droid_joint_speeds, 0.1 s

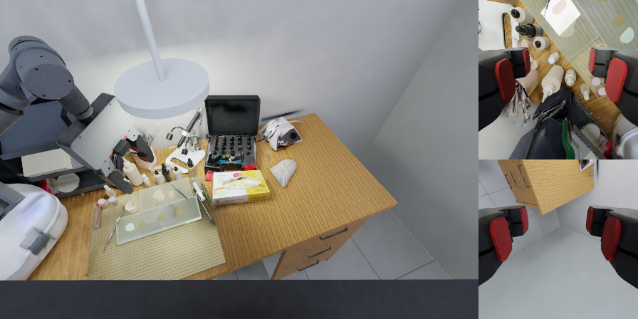R joints 129 43 95 100 -47 90 -81, 342 -504 479, 59 0 -81, 81 3 59, 106. L joints -145 -71 139 -91 -48 107 62, 613 358 126, 15 -3 -99, -90 40 -15, 106. Torso joints 578. Base. Head 0 50. Camera 136 2 758, 65 0 -76, 0 -100 0

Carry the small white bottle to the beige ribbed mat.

[0.00, 0.00, 0.00, 0.00, 0.00, 0.00, 0.00, 0.00, 0.00, -0.05, 0.01, 0.10, 0.03, -0.04, -0.02, 0.00, 0.000, 0.000, 0.000, 0.00, 0.00, 0.00]
